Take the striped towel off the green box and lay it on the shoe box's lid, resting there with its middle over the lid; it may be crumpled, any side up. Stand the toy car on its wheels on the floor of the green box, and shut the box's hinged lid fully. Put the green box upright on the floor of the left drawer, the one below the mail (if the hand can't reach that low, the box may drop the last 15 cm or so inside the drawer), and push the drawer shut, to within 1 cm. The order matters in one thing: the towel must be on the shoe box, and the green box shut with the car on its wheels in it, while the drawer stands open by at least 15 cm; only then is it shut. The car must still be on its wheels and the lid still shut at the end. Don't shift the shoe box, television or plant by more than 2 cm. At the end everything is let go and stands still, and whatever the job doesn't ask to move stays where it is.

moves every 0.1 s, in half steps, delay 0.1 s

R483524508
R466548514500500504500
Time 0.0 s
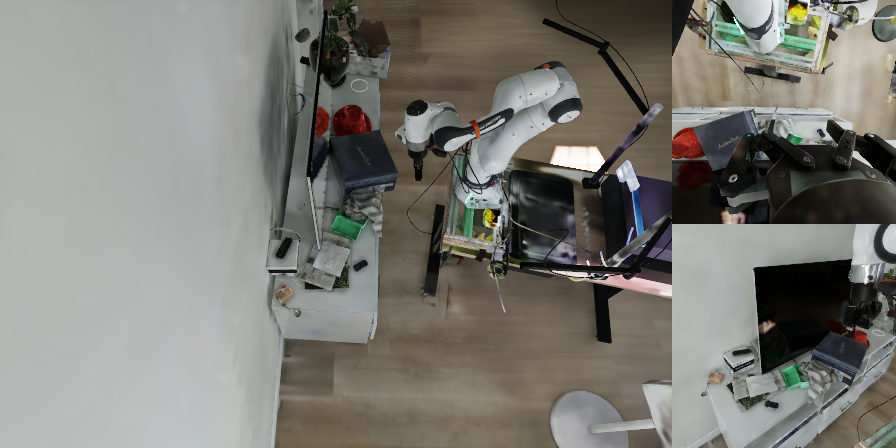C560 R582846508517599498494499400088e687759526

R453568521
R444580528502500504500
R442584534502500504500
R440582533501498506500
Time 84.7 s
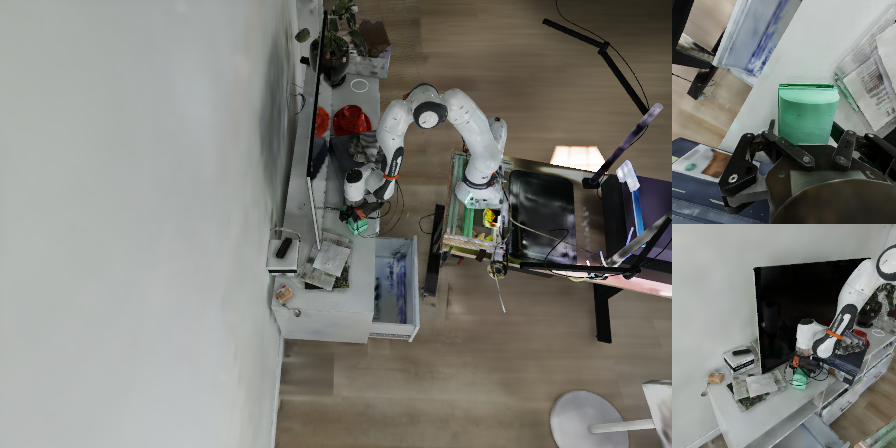C560 R522948514503600500414503449088e584794547

R496502500499502506500
hold
hold
hold
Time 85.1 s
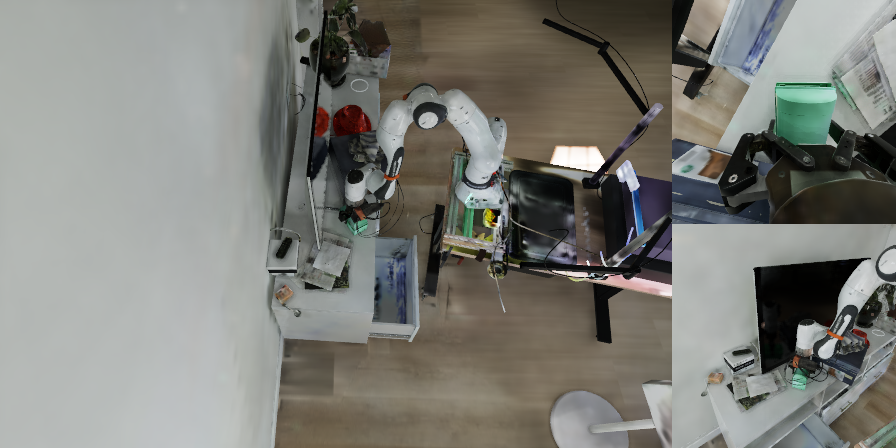C560 R521948514501600500413500450088e584794547

R504500498
R504498498
R504498498
R504498500
hold
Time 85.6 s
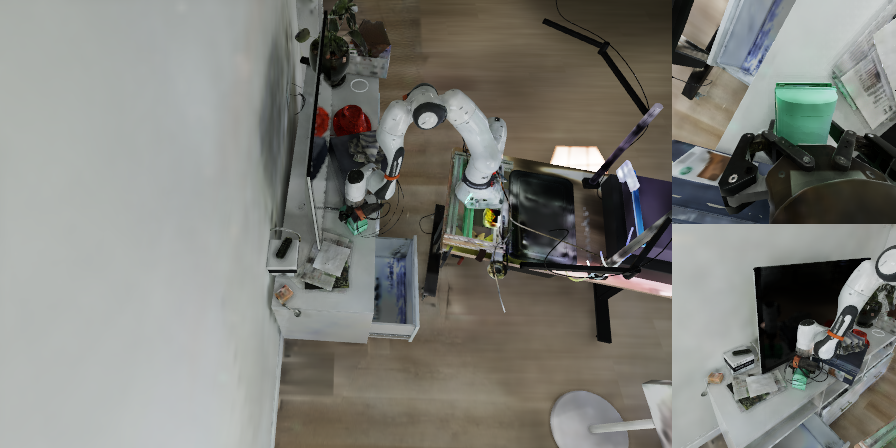C560 R521949514500600500413500450088e584794547

hold
hold
hold
R500496500500500500460
R500496500500500500460
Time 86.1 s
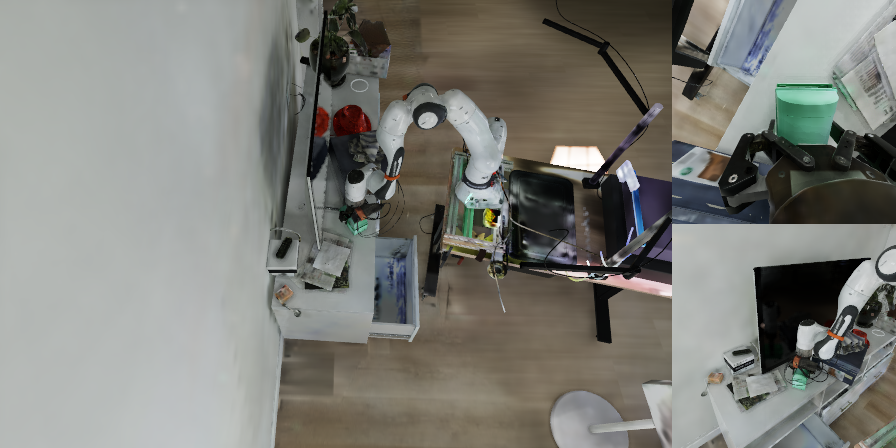C560 R521949514500600500413500450087e584794547

R500496500500500500460
R500496502500500500460
R500496502500500500460
R500496502500500500460
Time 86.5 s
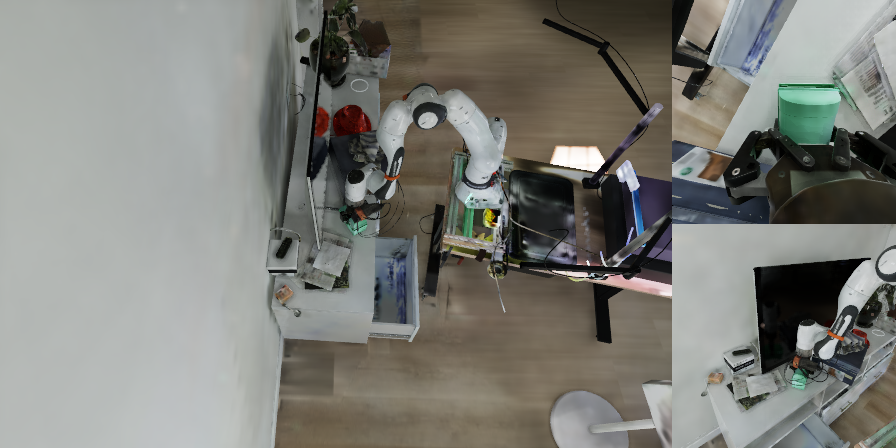C560 R521949514500600500413500450075e584794547

R500496502500500500460
hold
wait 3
R502472500
R502444500
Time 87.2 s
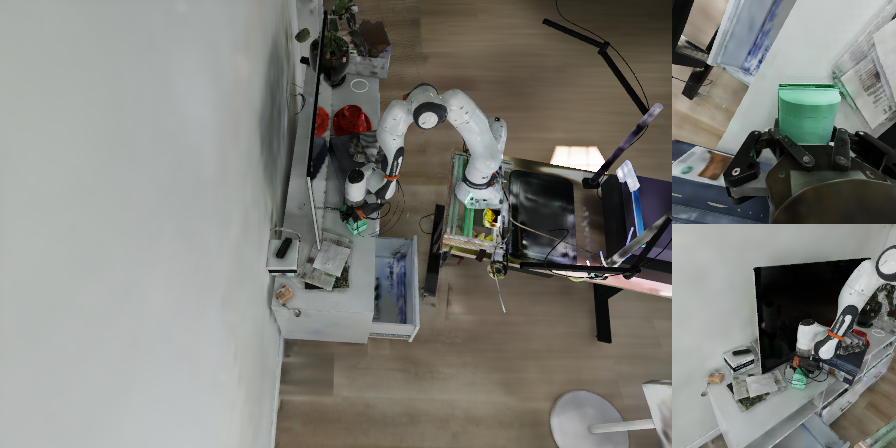C560 R521948514500600500413500450075e585793547

R502420498
R506404499
R510426501
R514454502
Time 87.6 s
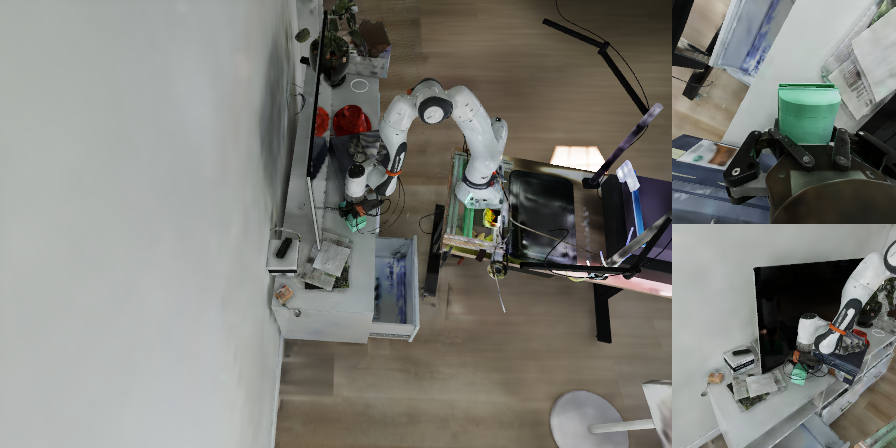C560 R520939514498600499413498451075e588788548

R514480502503498494490
R512496499501498494490
R508502497501498494490
R504502496
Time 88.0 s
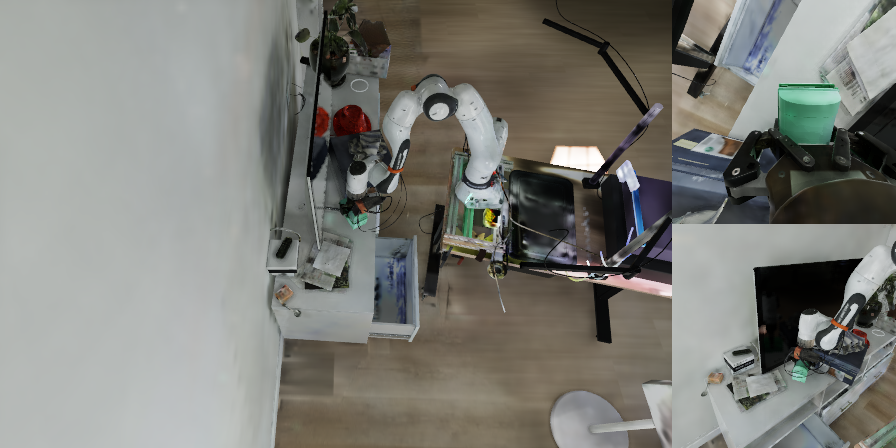C560 R521935515498600500413499451075e591784547

hold
R498500498
R494500499
R492500501
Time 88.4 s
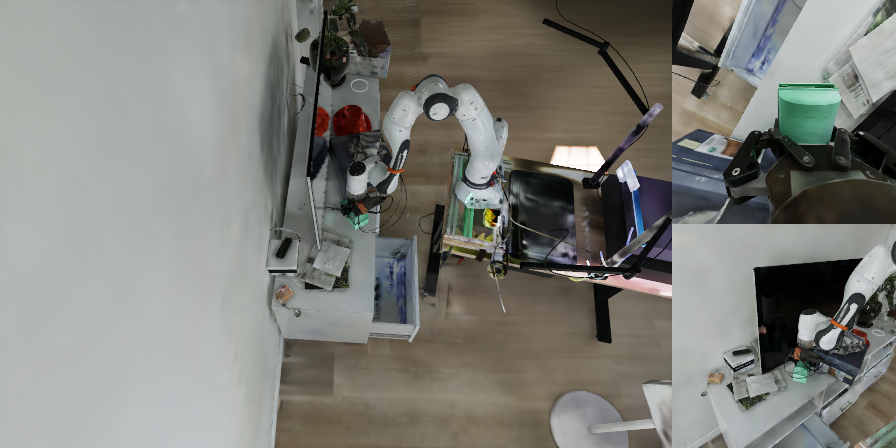C560 R522935514501600500413501451075e591784547

R492500501
R494500499
R496502500
hold
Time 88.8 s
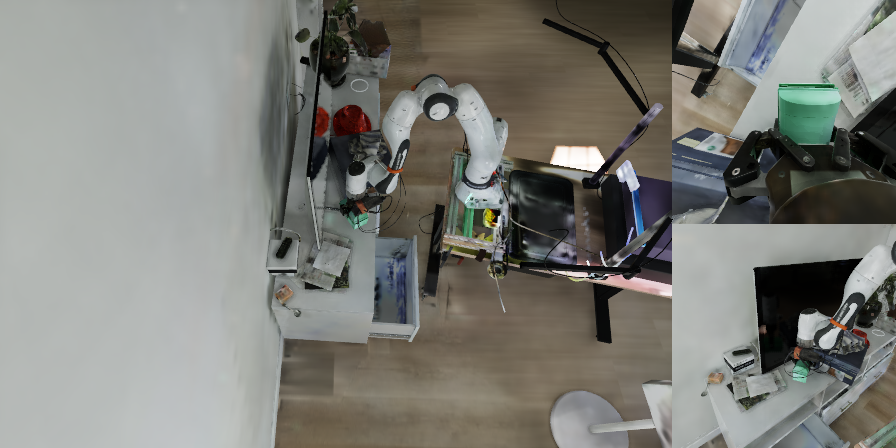C560 R521934514500600500413501450075e591783547

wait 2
R524500483498496500490
R550496465498494500490
R574492450498492500490
R567488457500492502490
R571480458502494504490
